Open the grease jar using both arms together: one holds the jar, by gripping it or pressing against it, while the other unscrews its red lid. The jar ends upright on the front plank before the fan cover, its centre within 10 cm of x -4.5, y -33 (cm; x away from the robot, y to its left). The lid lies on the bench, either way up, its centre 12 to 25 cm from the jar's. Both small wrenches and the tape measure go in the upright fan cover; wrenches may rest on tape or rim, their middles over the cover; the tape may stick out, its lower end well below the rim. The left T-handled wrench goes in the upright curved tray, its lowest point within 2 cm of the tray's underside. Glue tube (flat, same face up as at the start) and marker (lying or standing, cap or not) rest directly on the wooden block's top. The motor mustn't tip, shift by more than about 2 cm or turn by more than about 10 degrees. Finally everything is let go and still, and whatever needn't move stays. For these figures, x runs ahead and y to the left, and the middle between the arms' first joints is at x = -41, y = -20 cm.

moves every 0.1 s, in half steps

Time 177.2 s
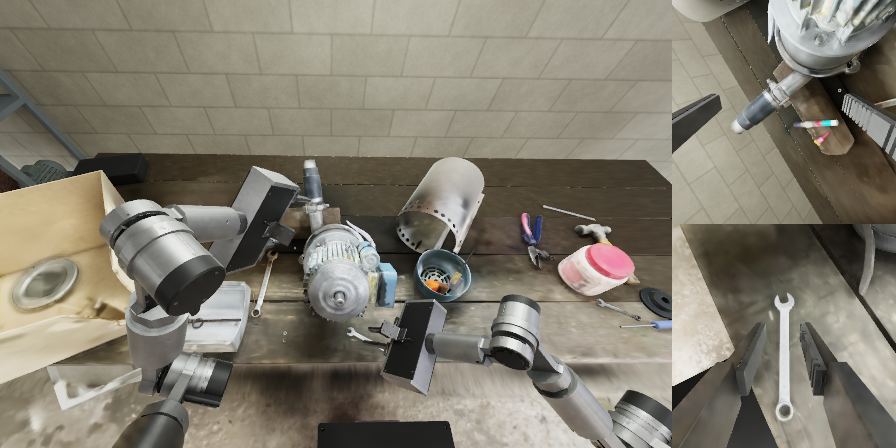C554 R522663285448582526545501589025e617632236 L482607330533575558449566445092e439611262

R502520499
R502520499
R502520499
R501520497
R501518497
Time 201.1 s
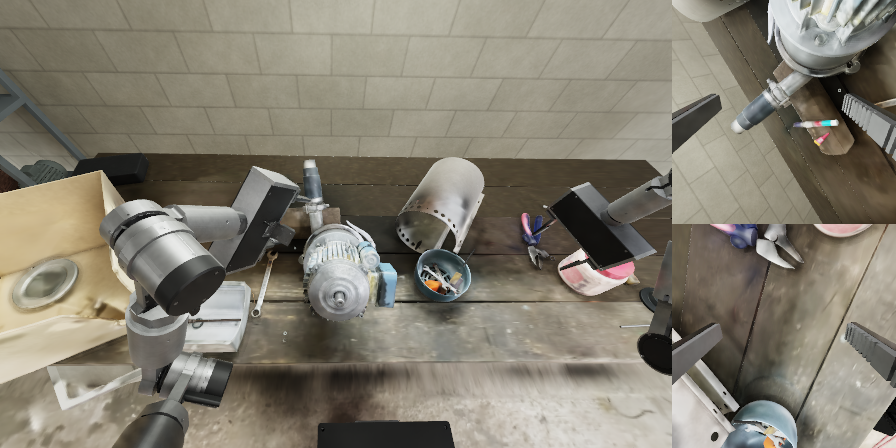C554 R640637330511598516525513404092e638608267 L482607330533575558449566445092e439611262

R612508492495578515500e557488511
R607506487497576514500e556488509
R603504482497574512500e554488505
R598502480496572510500e554484505
R591502479496568510500e552484504
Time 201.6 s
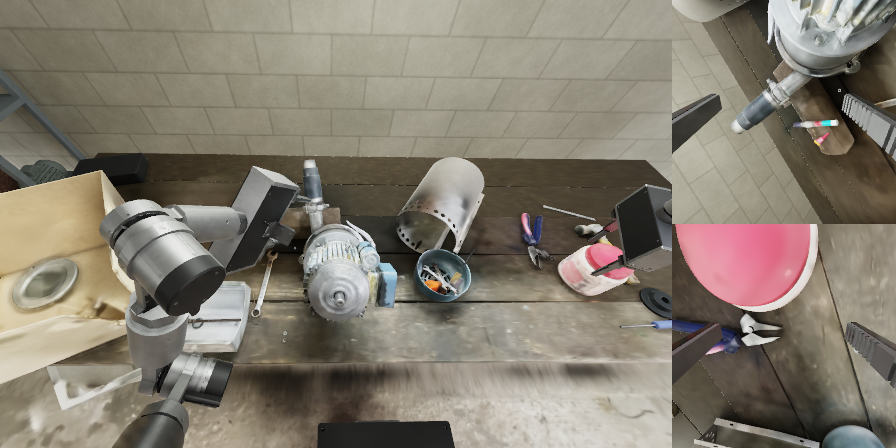C554 R667639326507600506456509411092e652604269 L482607330533575558449566445092e439611262

R581502477496564510500e548486501
R572500476496558510500e543486499
R562498478497550508500e539488499
R551498481498542505500e533490497
R539500484498534505500e527492497
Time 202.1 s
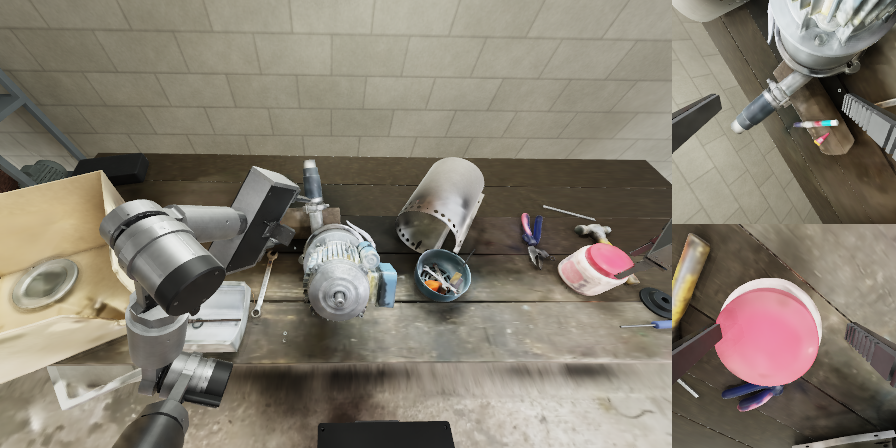C554 R684639321501600501419502441092e662601268 L482607330533575558449566445092e439611262

R529500488498526505500e519492499
R517498493499514503500e511494500
R506500498e504498500
hold
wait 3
L510500502501498497500e504502500
